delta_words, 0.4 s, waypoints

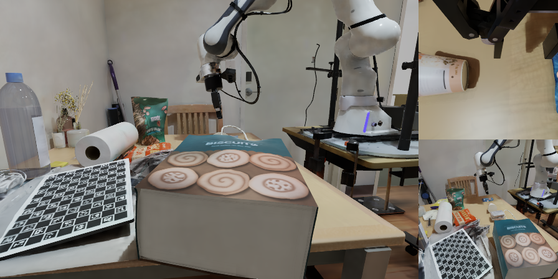R 42 111 978, 17 96 -24, 12 22 97, 49. Camera 230, 0 21 98, 100 1 0

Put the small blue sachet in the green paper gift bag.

R left 12 down 35 away 56 tipaway 7 ccw 1 tipright 4 close 1
